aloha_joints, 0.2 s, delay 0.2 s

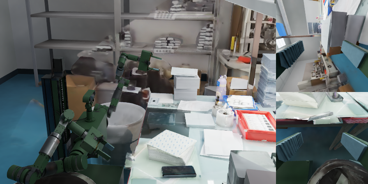R joints 104 27 -23 -124 121 97 59, 303 -430 38, 80 0 -60, -1 -100 -1, 86. L joints -76 22 4 -107 -89 83 52, 496 544 259, 98 -3 -21, -21 1 -98, 86. Torso joints 155. Base. Camera 618 -1776 873, -11 93 -34, 99 12 0
[-1.324, 0.384, 0.076, -1.864, -1.555, 1.451, 0.904, 1.00, 1.819, 0.477, -0.409, -2.157, 2.111, 1.692, 1.030, 1.00, 0.155, 0.000, 0.000, 0.000]

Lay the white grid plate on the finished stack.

[-1.287, 0.330, 0.143, -1.947, -1.420, 1.316, 0.836, 1.00, 1.819, 0.477, -0.409, -2.157, 2.111, 1.692, 1.030, 1.00, 0.155, 0.000, 0.000, 0.000]
